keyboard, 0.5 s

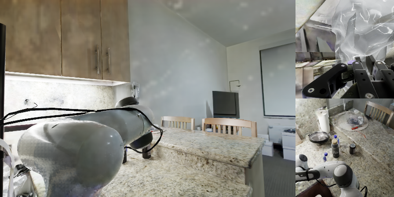R -673 334 713, -81 56 -16, 0 -27 -96, 16. Camera 567, 0 -3 100, 100 4 0

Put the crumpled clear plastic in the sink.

> a21 f37 s19 i7 q11 l5 x16
